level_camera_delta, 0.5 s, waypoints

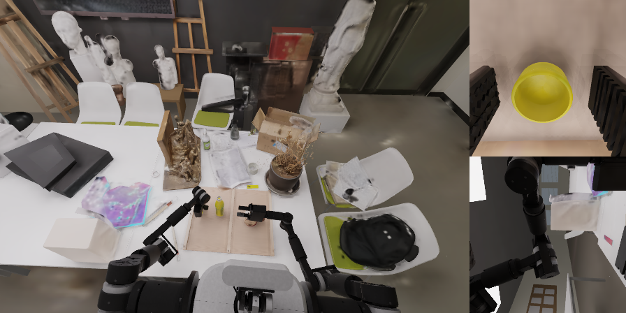R 59 1158 533, -99 -7 9, -7 100 1, 80. L -197 1381 632, -1 100 0, -9 0 -100, 49. Camera 1410, 2 78 63, 100 -3 0

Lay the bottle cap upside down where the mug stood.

R500500500500500500501 L478419500500501500531
